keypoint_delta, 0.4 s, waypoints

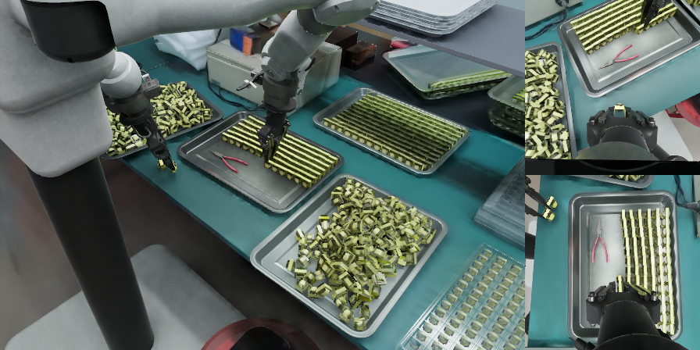R 16 726 910, -11 99 8, 65 1 76, 17. L -240 732 891, 29 95 11, 36 0 -93, 24. Camera 764, 0 65 76, 100 0 0

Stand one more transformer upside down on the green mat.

R500499504498500499503500506 L499501499499499506502499496
